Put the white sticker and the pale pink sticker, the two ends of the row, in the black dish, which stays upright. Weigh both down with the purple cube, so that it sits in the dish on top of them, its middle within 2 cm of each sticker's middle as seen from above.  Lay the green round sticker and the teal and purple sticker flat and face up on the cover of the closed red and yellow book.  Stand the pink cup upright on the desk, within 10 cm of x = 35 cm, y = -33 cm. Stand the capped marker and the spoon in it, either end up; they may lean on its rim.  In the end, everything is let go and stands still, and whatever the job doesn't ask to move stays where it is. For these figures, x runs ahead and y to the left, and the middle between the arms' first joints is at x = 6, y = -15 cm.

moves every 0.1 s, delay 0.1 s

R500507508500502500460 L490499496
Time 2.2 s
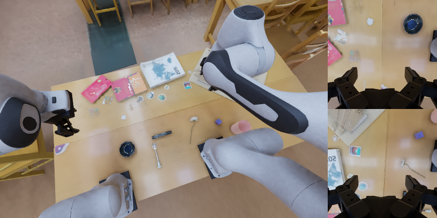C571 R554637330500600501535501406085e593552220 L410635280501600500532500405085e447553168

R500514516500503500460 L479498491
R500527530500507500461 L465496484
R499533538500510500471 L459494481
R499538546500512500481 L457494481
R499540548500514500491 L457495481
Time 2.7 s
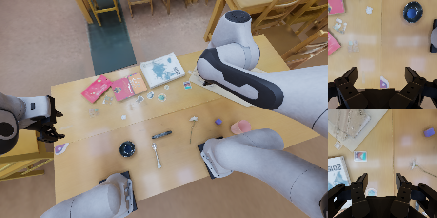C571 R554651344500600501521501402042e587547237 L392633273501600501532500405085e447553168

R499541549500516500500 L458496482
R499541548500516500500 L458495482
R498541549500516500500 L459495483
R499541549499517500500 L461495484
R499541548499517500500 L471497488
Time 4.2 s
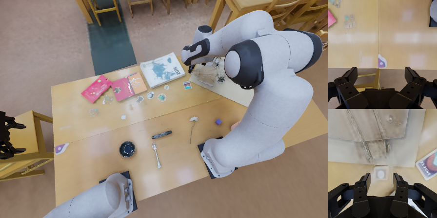C571 R554703395500600500461500408042e571566307 L366630262501600500532500405085e444550172

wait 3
R499503500
R497506501500502500500
R497507501
R498507502
R500507502
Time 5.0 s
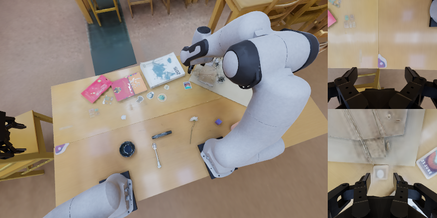C571 R553705395500600500460500409042e570567308 L366630262501600500532500405085e444550172

R500508502
R500509502
R500508501
R500505501
R500504501
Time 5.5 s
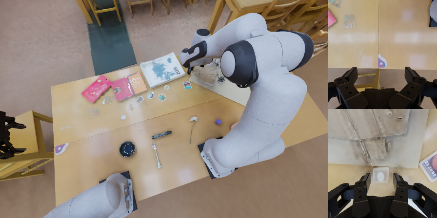C571 R553708395500600500459500409042e570569309 L366630262501600500532500405085e444550172

R499503501
R499504501
R499504501
R500504502
R500504502
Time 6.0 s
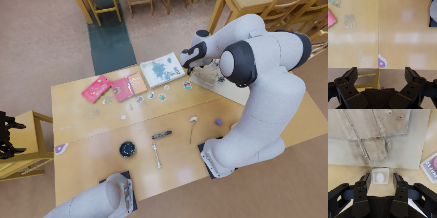C571 R553710395500600500459500409042e570570310 L366630262501600500532500405085e444550172

R500504501
R500504501
R500504501
R500500500
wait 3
R500500500500500500472
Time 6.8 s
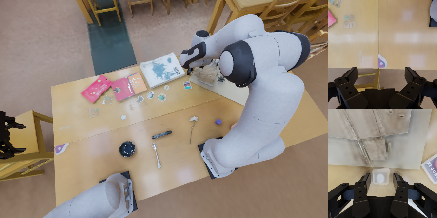C571 R553710395500600500459500409042e570570310 L366630262501600500532500405085e444550172

R500500500500500500472
R500500500500500500476
R501501500500500500485
R501501500500500500485
R500501500500500500485
R500495500
R500490500
R500471500
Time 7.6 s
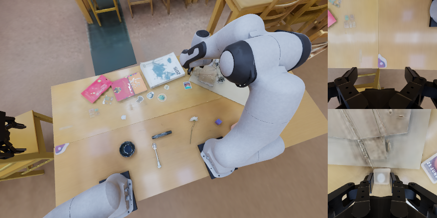C571 R553709396500600500459500409029e570568309 L366630262501600500532500405085e444550172

R500456499
R500467498
R500491498
R500508499
R500502501
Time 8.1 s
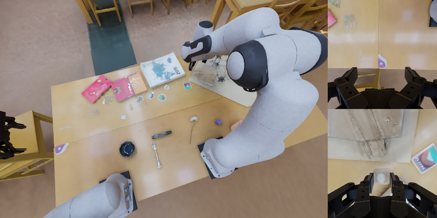C571 R553699395500600500459499409029e571564304 L366630262501600500532500405085e444550172

R500495501
R500496500
hold
hold
hold
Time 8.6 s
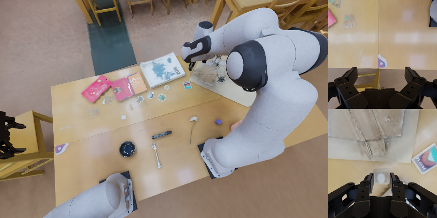C571 R553698395500600500459500409029e570563303 L366630262501600500532500405085e444550172

hold
R493500491
R487499483500499500490
R476498467500497500490
R471496458501497500490
R466497450501497500490
R464497448501496500490
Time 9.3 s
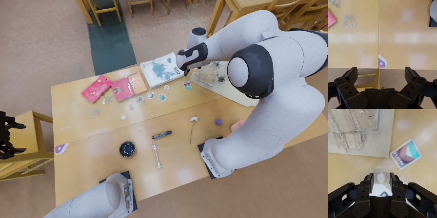C571 R540697379500600500464500407029e568558295 L366630262501600500532500405085e444550172

R463497448500495500490
R464496449500495500490
R464496449500495500490
R464497448501495501490
R464497448501495501490
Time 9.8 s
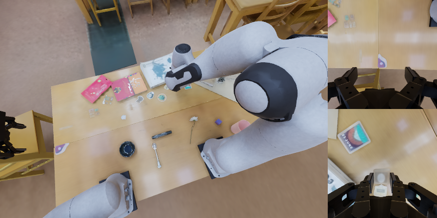C571 R520696352500600499473499404029e565552283 L366630262501600500532500405085e444550172

R465497448501494500490
R464496450500494500490
R464497450500494500490
R464498449500494500490
R464497449500495500490
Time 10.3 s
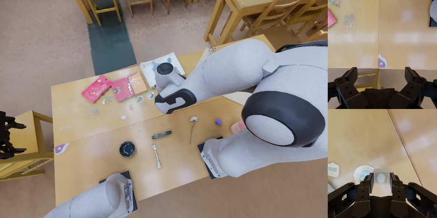C571 R500695324500600499485499401029e562550273 L366630262501600500532500405085e444550172

R464496450500495500490
R465497450500494500490
R465497450500494500490
R463497450500495500490
R463498451500495500490
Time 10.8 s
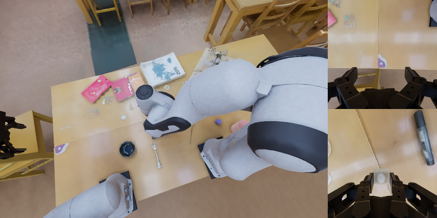C571 R480693297500600500496500400029e557550267 L366630262501600500532500405085e444550172

R463499451500495500490
R463499450500495500490
R463498451500495499490
R463501451500496499490
R463503452500496500490
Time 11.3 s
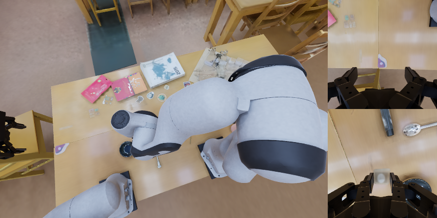C571 R460692270500600499506500400029e548553265 L366630262501600500532500405085e444550172

R467510457500496500490
R471515463
R482521479501499499490
R490523490
R498519500
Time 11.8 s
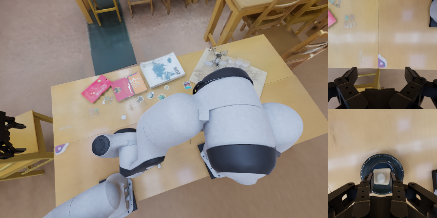C571 R449701253501600500510500401029e535560265 L366630262501600500532500405085e444550172

R498514501
R499507500
hold
hold
hold
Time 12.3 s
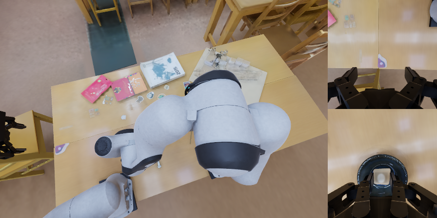C571 R448705253500600500510500401029e532563265 L366630262501600500532500405085e444550172

hold
hold
R501499500500499501514
R501499500500499501508
R501499500499500500508
hold
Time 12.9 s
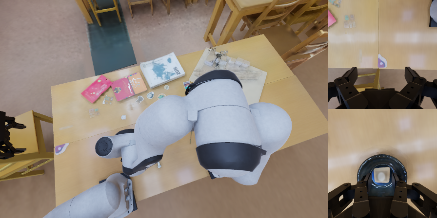C571 R448705253500600500510500401037e533562265 L366630262501600500532500405085e444550172

R499489501
R499480500
R498471510
R498471519500501500500
R495480532500502500507
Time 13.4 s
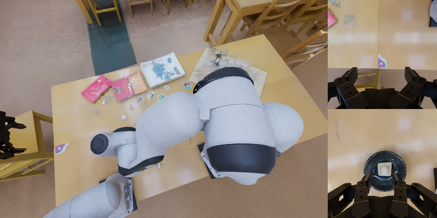C571 R447694258500600500510500400037e537560266 L366630262501600500532500405085e444550172

R492487537500502500507
R489496546499502499505
R487500552499502499500
R486505557499503500500
R485508557500503500500
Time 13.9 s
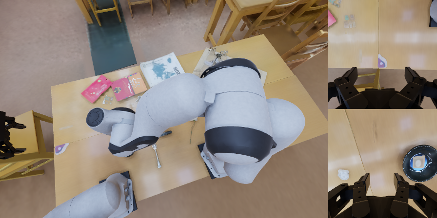C571 R442692283500600500505500400044e537561272 L366630262501600500532500405085e444550172

R487512550500503500500
R488515544
R491520530500501500500
R493523522
R495522511500501500500
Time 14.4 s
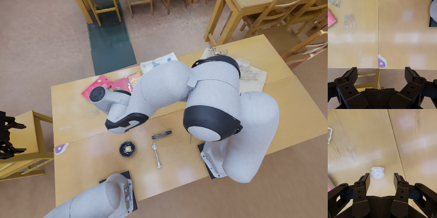C571 R437700304500600500501500400044e531569281 L366630262501600500532500405085e444550172

R497519506
R499509502
R499502500
R499498501
hold
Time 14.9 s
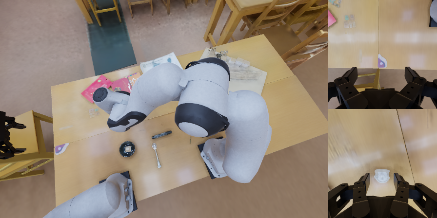C571 R436705305500600500500500400044e528573283 L366630262501600500532500405085e444550172

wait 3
R499503500
R497505500
R496507500
R497508500
R498508500
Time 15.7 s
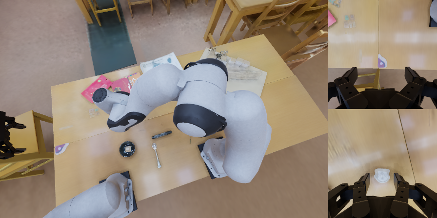C571 R436707305500600500500500400044e527574283 L366630262501600500532500405085e444550172

R499507500
R499505500
R499503501
R498503501
R498504500
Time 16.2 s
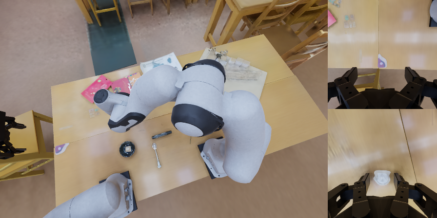C571 R436709305500600500500500400044e526575283 L366630262501600500532500405085e444550172

R498505500
R499505500
R499504501
R499504501
R500500500
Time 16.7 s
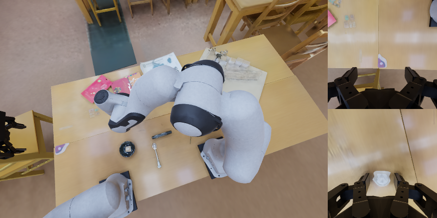C571 R436710305500600500500500400044e526576284 L366630262501600500532500405085e444550172

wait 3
R500500500500500500472
R500500500500500500472
R500500501500500500476
R501501502500500500485
R500501500500500500486
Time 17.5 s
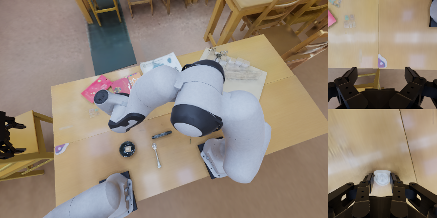C571 R436710305500600500500500400030e527575283 L366630262501600500532500405085e444550172

R500501499500500500486
R500496500
R500490500
R500471500
R500455499
R501466497
R502490497
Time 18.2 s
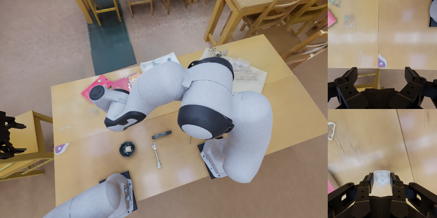C571 R435696306500600501500501400030e530571281 L366630262501600500532500405085e444550172

R501506498
R498501500
R498494500
R499496498
hold
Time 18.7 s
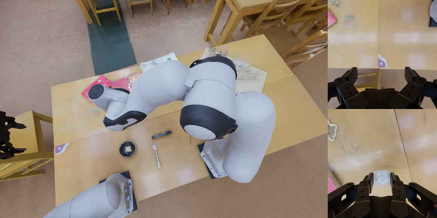C571 R436698305500600500500500400030e531569281 L366630262501600500532500405085e444550172

hold
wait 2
R503498489500499500490
R505497478500498500490
R511494458500495500490
R514493447500493500490
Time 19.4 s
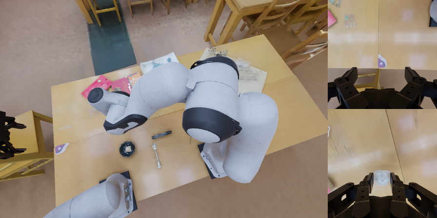C571 R437697296500600500504500400030e533567277 L366630262501600500532500405085e444550172

R517492439500491500490
R516493438500490501490
R516497441500491501490
R516500444500492500490
R512506456501494500490
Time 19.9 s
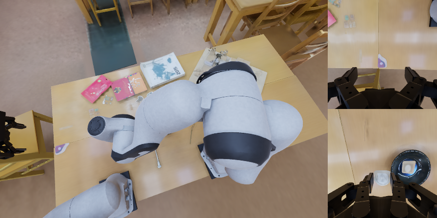C571 R446694263501600499521499402030e537560267 L366630262501600500532500405085e444550172

R508510465501495501490
R505517481500497501490
R503521490
R499520500
R498517501
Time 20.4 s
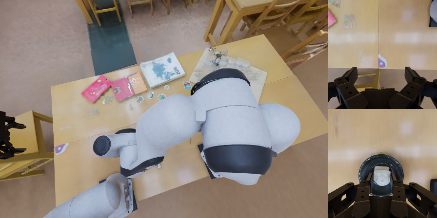C571 R449702253500600499526499403030e535561264 L366630262501600500532500405085e444550172

R498508500
R498502500
hold
hold
hold
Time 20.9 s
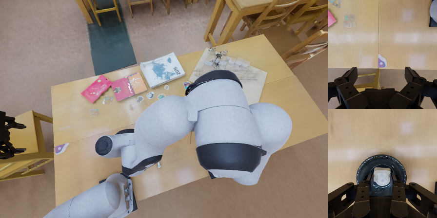C571 R448704253500600499526499403030e532563265 L366630262501600500532500405085e444550172

hold
R500500500501500500514
R500500500501500500508
R500499500500500500508
hold
R502488501
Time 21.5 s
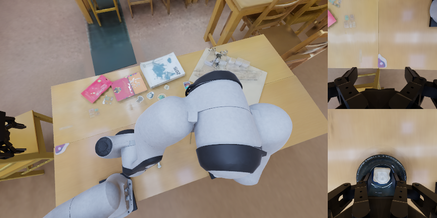C571 R448704253500600500526500403038e534561264 L366630262501600500532500405085e444550172

R503477501
R516468510499502498500
R528468519497505497500
R544478531495508496514
R551484536495509495514
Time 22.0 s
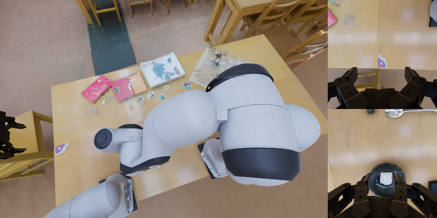C571 R458691261504600497518496402042e546554263 L366630262501600500532500405085e444550172

R556493538494510494510
R553495537494512494500
R554497538494513493500
R554498538494513492500
R553498538494513491500
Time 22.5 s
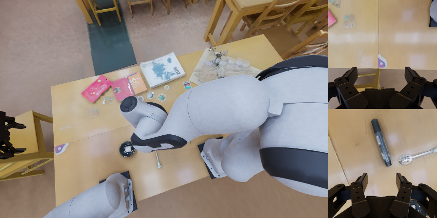C571 R488688282515598484494485401052e560548262 L366630262501600500532500405085e444550172

R553498538495513491500
R555498535495513490500
R558498532496513490500
R561499526496513489500
R563499521497513488500
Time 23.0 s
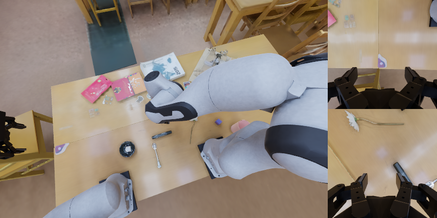C571 R518688300527591469465480409052e567547264 L366630262501600500532500405085e444550172

R566499513497512487500
R566498510498512488500
R567499503498512488500
R567499498498511488500
R567501493499509488500
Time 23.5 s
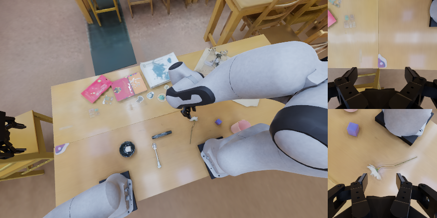C571 R554687303539581457441486421052e574546264 L366630262501600500532500405085e444550172

R567501492500509488500
R566504492500508489500
R565508494499507490500
R552516497500506492500
R541523499500504494500
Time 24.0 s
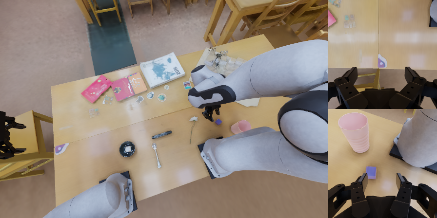C571 R587690299546572449427498431052e578546266 L366630262501600500532500405085e444550172

R521524501500502497500
R510522502
R501512504
R500504502
hold
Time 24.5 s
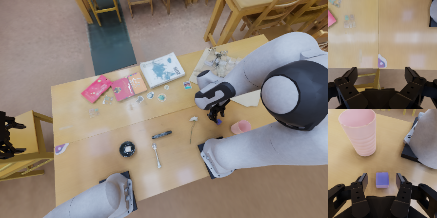C571 R593698299547571448426499433052e577548277 L366630262501600500532500405085e444550172

hold
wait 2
R503509497500501499500
R505519494500502499500
R506525492
R506522494
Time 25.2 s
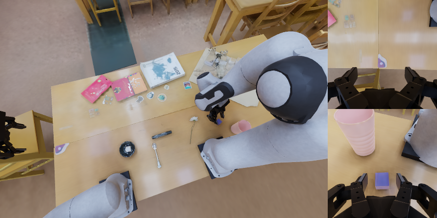C571 R594704297547570446425500434052e576550281 L366630262501600500532500405085e444550172

R503510498
R501504500
R500501501501500500460
R500500501501500500460
R500500500500500500460
